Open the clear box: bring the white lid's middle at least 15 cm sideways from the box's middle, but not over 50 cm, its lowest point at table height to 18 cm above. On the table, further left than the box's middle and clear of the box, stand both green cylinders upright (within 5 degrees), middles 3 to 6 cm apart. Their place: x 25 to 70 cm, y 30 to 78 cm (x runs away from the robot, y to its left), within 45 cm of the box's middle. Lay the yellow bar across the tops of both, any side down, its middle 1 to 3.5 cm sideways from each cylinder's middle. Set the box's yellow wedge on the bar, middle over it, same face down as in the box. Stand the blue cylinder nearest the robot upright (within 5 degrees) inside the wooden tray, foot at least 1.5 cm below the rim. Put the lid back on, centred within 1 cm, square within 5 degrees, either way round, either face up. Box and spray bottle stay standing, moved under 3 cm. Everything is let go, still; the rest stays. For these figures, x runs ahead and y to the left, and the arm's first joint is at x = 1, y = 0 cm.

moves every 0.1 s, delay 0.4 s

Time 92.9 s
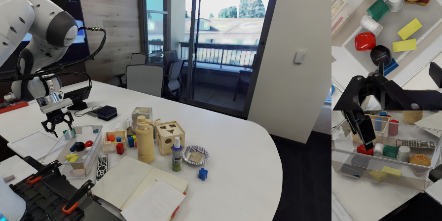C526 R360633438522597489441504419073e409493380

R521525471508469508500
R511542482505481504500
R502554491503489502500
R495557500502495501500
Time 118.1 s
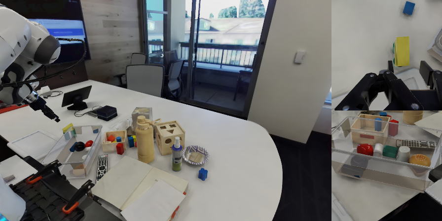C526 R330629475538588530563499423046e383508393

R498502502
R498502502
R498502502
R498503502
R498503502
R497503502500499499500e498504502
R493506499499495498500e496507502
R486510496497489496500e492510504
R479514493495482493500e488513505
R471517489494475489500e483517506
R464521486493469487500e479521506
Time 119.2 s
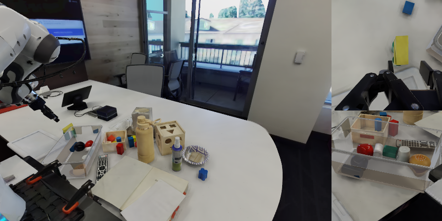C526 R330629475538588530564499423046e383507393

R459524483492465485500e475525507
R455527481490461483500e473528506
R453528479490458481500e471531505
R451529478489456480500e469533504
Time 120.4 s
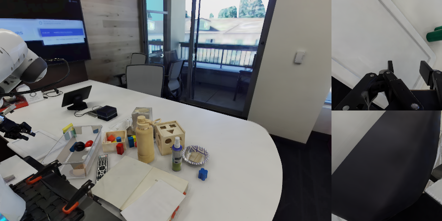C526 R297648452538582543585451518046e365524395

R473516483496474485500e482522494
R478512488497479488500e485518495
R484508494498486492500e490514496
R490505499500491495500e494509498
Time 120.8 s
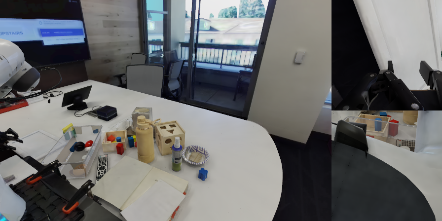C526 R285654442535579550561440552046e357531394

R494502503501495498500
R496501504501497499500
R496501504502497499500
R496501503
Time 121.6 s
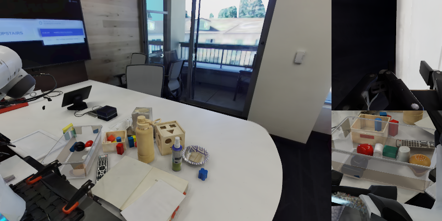C526 R279658437534577554541437566046e353536392

hold
hold
hold
hold
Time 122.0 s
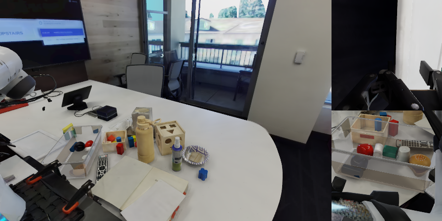C526 R278658437533577555539436566046e353537392

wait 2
R504507506499500500494
R507514511499500500494
R509518513500499500495
R509521513
R507521511e497504499
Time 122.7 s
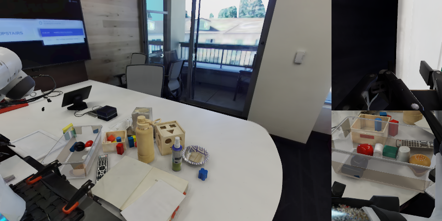C526 R278658437533576556539435566046e353537392

R504519510498499502500e495501498
R502517511499499503500
R501514510
R499510506
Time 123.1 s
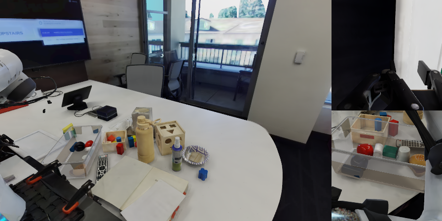C526 R281662441535575556538434565040e353539392

R498508503
R497506501
R497505500
R498503500
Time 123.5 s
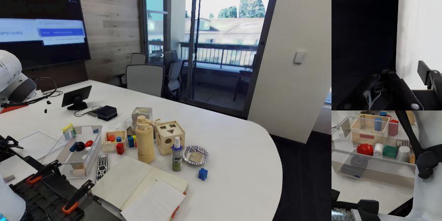C526 R283666444534575557538434565040e352541392

hold
hold
hold
R501498500
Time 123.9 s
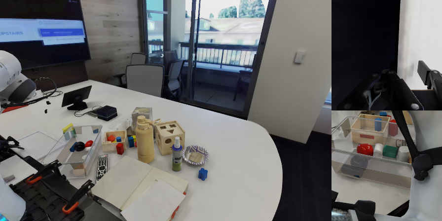C526 R282667444533576556538435566040e352541392

R501498500
R501497500
R501497500
R500497500
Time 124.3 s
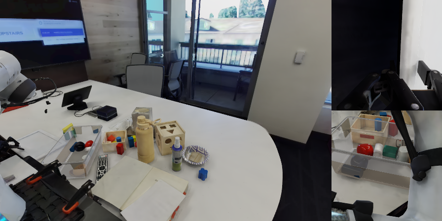C526 R282668444532577555539436566040e352542391

R501498500
R501498500
hold
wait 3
R500500498499500500461
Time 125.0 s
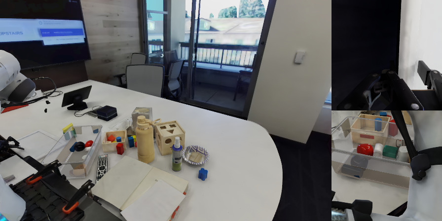C526 R282668445532576556539436566040e352541391

R500500499499500500461
R500500499500500500463
R500500499500500500474
R501501499500500499476
R501501500500500500476
R501500501500500500476
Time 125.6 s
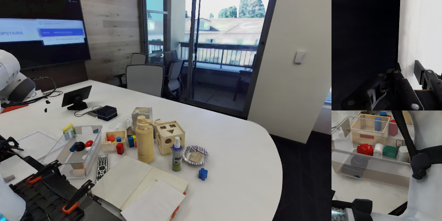C526 R282667445532577555539436566026e352541391

hold
R500494501503500498490
R499487501506500496490
R500474501510500494490e484481494
R500462502513500493490e481474492
R508453504519504489490
R518449505524508486490
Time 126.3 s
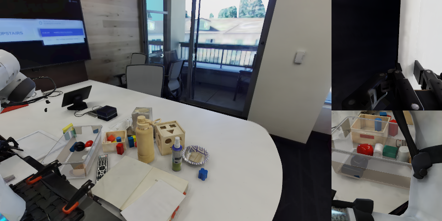C526 R282668444533577555539436566025e351540391

R531449507529513482490
R539452508532516479490
R544456511530519479490
R544459514527520480490
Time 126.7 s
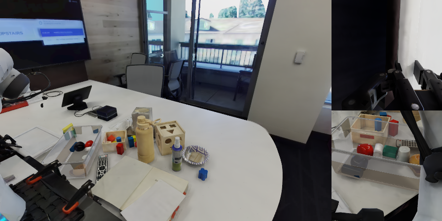C526 R283660445538568563534427559025e347537389

R545464516521522484490
R547469515517523486490
R550476512512524490490
R553479509509524492490
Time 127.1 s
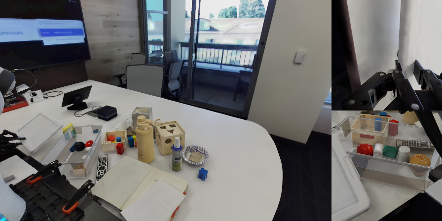C526 R295646447559539571523408532025e338535384

R554483503505524497490
R556485498502524501490
R558488491499524506490e530482518
R558487485496524511490e540470521
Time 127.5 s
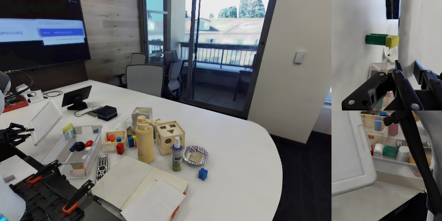C526 R309635453576519562514402513025e335537383

R555486477495522517490
R552486470494521522490
R547490465494519529490
R545492461494518533490
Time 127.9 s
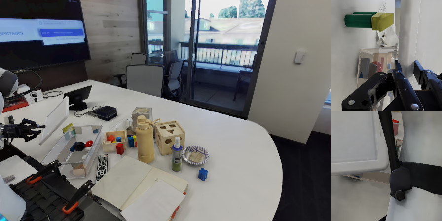C526 R325632454588519543517402509025e341536386

R539495461496514531490
R534497463497511528490
R525502466499506520490
R517507470500503514490
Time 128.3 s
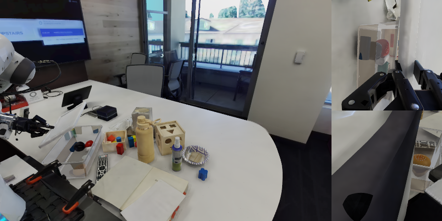C526 R340630447589542520540409510025e358524392

R507506478501501508490
R498502486502500504490
R493498495503499502490
R492495500503499502490
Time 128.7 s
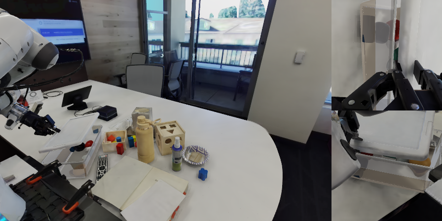C526 R352631439576565506564424507025e381511394

R493494503503499501490
R494494504503500501490
R495495504
R497497503
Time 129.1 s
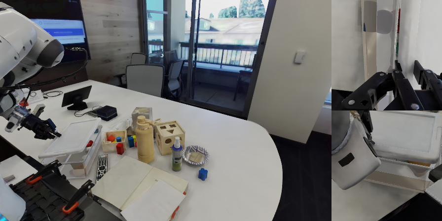C526 R354634433573568505567426508025e386509393

R499499502
hold
hold
hold
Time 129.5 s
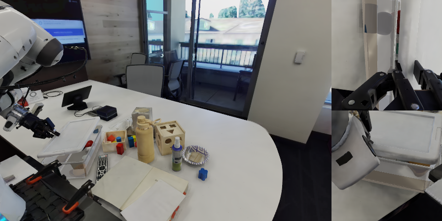C526 R353632434573568506568427506025e386508393

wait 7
R501508500499499503490
R503514500499499505490
R504518498499499506490
R505519497499499507490
R504514493499499505490
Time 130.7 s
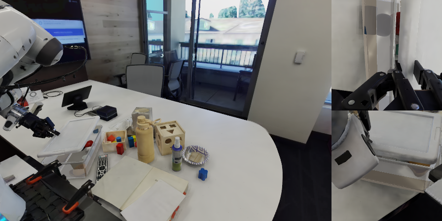C526 R352632434573568507568427506025e386508393

R502510489499500504490
R500506486
R499504486
R498502490
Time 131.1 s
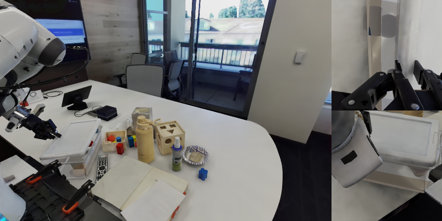C526 R354636434569572508571430507025e389508393

R498500494
R498499498
R498498500
R499501500
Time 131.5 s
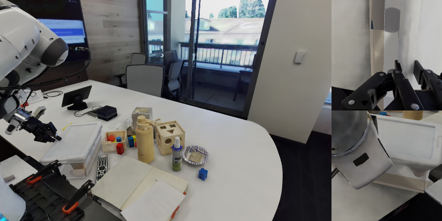C526 R355638431568573507573432508025e391508392

R499505500
R500508500500500500490
R501511500
R503511500
R504510500499500502490
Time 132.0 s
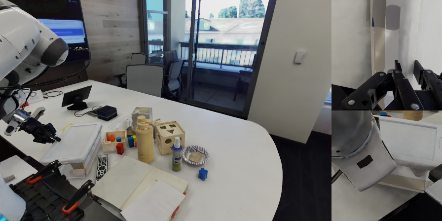C526 R355638430568573508573432507025e391508392

R502508500499500504490
R501506500499500507490
R500505500499500506490
R500502500499500504490
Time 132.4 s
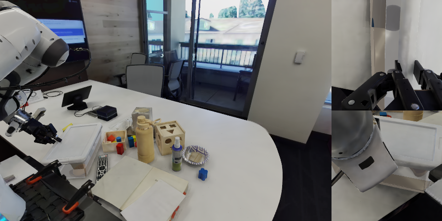C526 R355639430568573508573432508025e392509392

R499502500
R498502499
R497502499
R497502499
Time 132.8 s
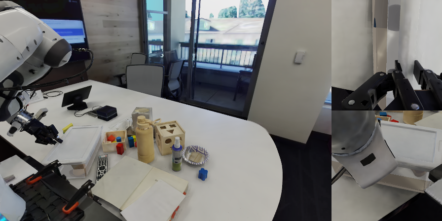C526 R356641430565576508575435507024e394509392

R498502499
R498502499
R498502499
R498502500
R498502500
R498502500
R498502500
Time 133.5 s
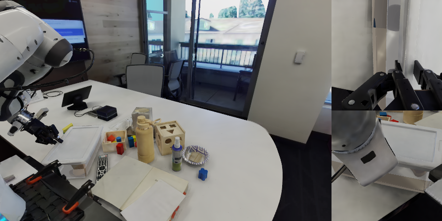C526 R356641430564576508576435507024e395509392

R498502500499500500521
R498502500499500500521
R499502500500500500521
R502501499500501499513
R498492499
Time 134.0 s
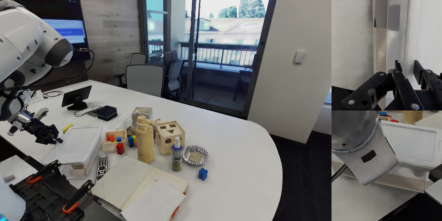C526 R356641430564577507576436508024e395509392

R492483499
R484471498501501498540
R478460498500502497540
R488441503500502496540
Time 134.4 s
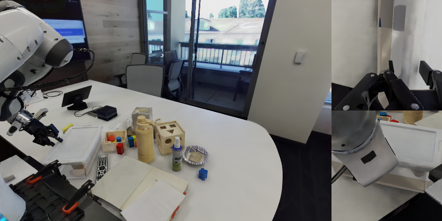C526 R355642430562578507578438509045e395509392

R500425510501502495530
R509425514501502495521
R516431513501502495511
R517453506500501495500
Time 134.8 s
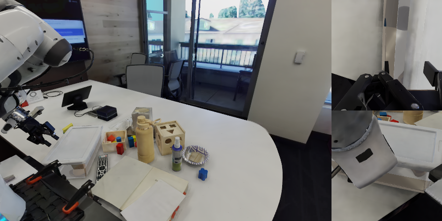C526 R349637429560580507579439510062e395507391

R515471499499501495500
R511484494499501495500
R508490492499501495500
R507490492499502496500
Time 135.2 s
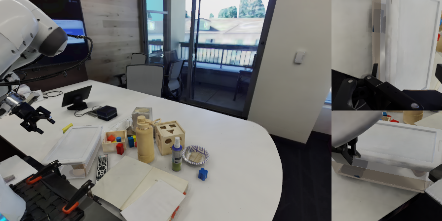C526 R347620434560579508579439508088e395499388

R507489494499502496500
R506490496500502496500
R504491498
R502494500
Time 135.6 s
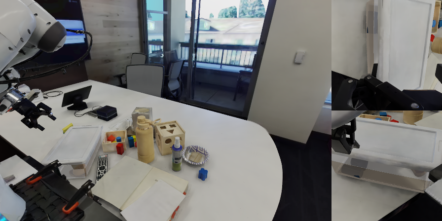C526 R349617435561579508578439509088e396496386

R500497500
hold
hold
hold
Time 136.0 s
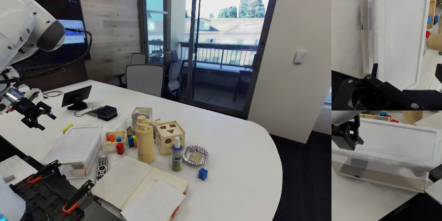C526 R350615434563577507577436508088e396495385

hold
hold
hold
hold
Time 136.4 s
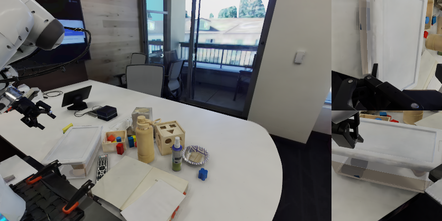C526 R350614434564577507576436508088e395494385

hold
hold
hold
hold
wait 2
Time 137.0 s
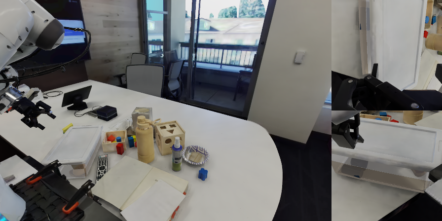C526 R350614434564576507576435508088e395494385

hold
hold
hold
hold
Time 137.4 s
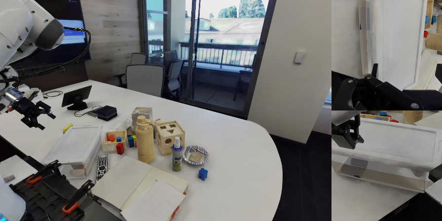C526 R350614433564576507576435508088e395494385

hold
hold
hold
hold
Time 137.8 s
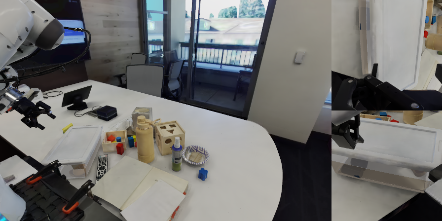C526 R350614433564576507576435508088e395494385

hold
